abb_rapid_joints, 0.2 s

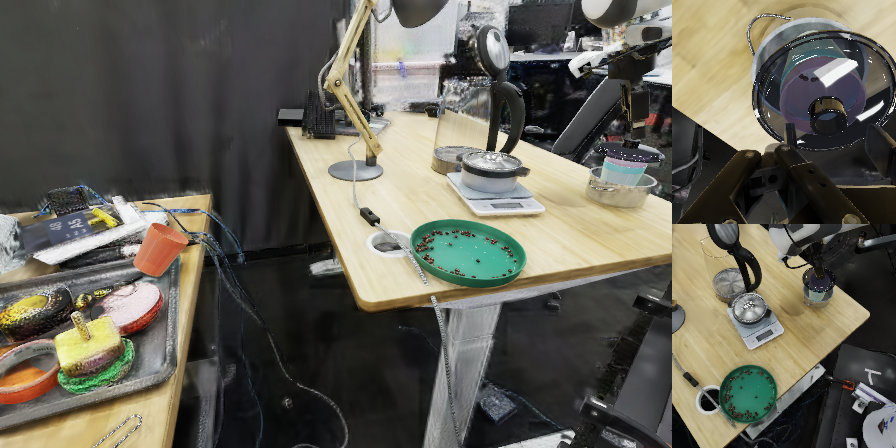R joints -10 18 -37 -119 -10 125 119, 340 -430 151, -32 -12 -94, 34 -94 0, 56. Camera 206 525 350, 65 -59 -49, -67 -74 -1
MoveAbsJ [-9.9,18.1,-36.6,-118.8,-9.8,125.1,119.4], vmax, fine, tool0;
g_MoveTo 55.6;

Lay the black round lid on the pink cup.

MoveAbsJ [-6.5,11.0,-38.0,-119.2,-13.6,118.8,121.8], vmax, fine, tool0;
g_MoveTo 55.4;
